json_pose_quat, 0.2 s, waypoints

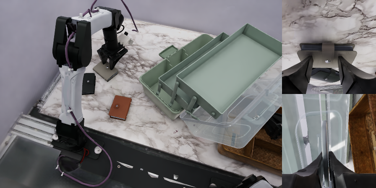R 264 -312 149, 86 48 -18, -12 -15 -98, 7. L 394 331 35, -2 0 -100, -41 -91 1, 46. Camera -119 0 714, 49 16 -85, 30 -95 -1
{"right": {"position": [0.264, -0.312, 0.149], "rotation": [0.539, -0.677, 0.364, -0.344], "gripper": 0.007}, "left": {"position": [0.394, 0.331, 0.035], "rotation": [0.001, 0.978, -0.207, -0.012], "gripper": 0.046}}

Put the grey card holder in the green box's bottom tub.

{"right": {"position": [0.264, -0.316, 0.154], "rotation": [0.537, -0.672, 0.369, -0.352], "gripper": 0.000}, "left": {"position": [0.397, 0.328, 0.030], "rotation": [0.004, 0.977, -0.214, -0.007], "gripper": 0.031}}
